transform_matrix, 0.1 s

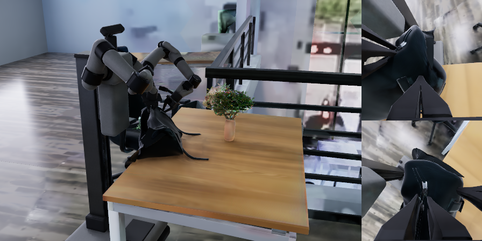R 129 133 160, -24 26 -94, 79 62 -3, 17. L 182 192 143, -59 -31 -74, -6 94 -35, 0. Camera 971 -1646 817, -33 88 -34, 94 35 0
right matrix: -0.570 0.786 -0.238 0.129 0.741 0.617 0.263 0.133 0.353 -0.026 -0.935 0.160; gripper: 0.017
left matrix: -0.805 -0.061 -0.591 0.182 0.160 0.936 -0.314 0.192 0.572 -0.348 -0.743 0.143; gripper: 0.000

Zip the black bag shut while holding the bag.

right matrix: -0.574 0.786 -0.231 0.130 0.731 0.618 0.287 0.136 0.369 -0.004 -0.930 0.164; gripper: 0.032
left matrix: -0.804 -0.074 -0.590 0.181 0.139 0.941 -0.307 0.194 0.578 -0.329 -0.747 0.152
